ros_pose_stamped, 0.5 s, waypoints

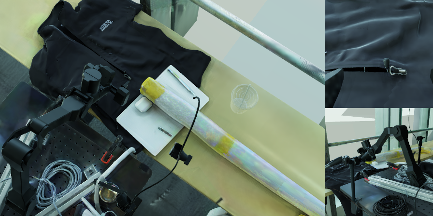R 539 26 76, 82 -2 -57, -2 -100 0, 86. Camera 224 -410 1405, 23 17 -96, 59 -81 0
pose: {position: {x: 0.5391, y: 0.0259, z: 0.0760}, orientation: {x: 0.885, y: -0.009, z: 0.465, w: 0.006}}
gripper: {position: 0.0860}

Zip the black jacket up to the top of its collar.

pose: {position: {x: 0.5511, y: 0.0245, z: 0.0666}, orientation: {x: 0.885, y: -0.009, z: 0.465, w: 0.006}}
gripper: {position: 0.0447}
